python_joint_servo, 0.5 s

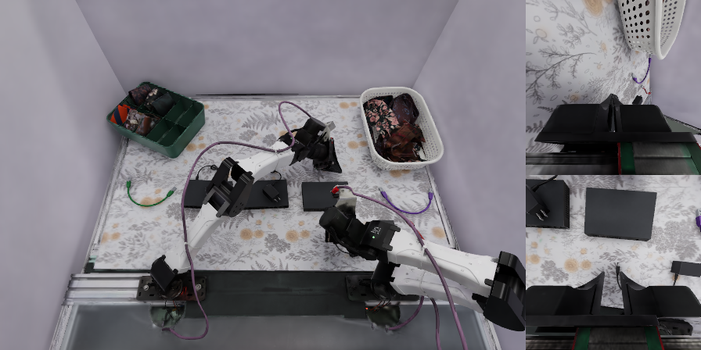R joints 58 49 27 -35 32 44, 164 -173 67, 69 10 -72, 11 -99 -4, 30. L joints -45 151 130 -20 28 -44, 384 -221 49, 14 -80 -59, -30 -60 74, 0. Camera -188 19 950, 52 2 -85, 0 -100 -2
right.servo_j([1.011, 0.861, 0.464, -0.619, 0.555, 0.763])
right.gripper.move(0.030)
left.servo_j([-0.791, 2.640, 2.261, -0.356, 0.488, -0.759])
left.gripper.move(0.000)

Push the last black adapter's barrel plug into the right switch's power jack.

right.servo_j([1.014, 0.869, 0.383, -0.560, 0.606, 0.792])
left.servo_j([-0.806, 2.634, 2.249, -0.331, 0.464, -0.744])
